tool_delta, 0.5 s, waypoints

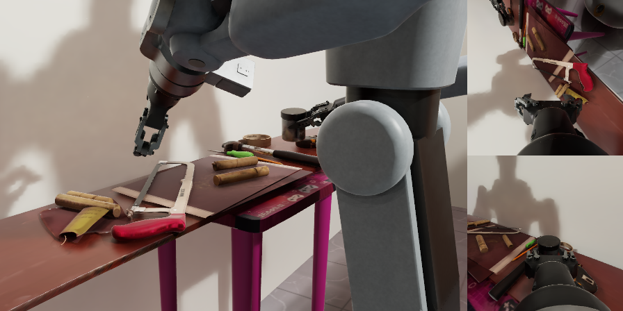R 166 213 1244, -90 36 26, 23 -13 97, 66. L -151 133 734, -41 53 74, -12 78 -62, 103. Camera 296, 0 24 97, 100 0 0

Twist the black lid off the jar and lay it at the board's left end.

R545406546505498456458 L574429560521517565495
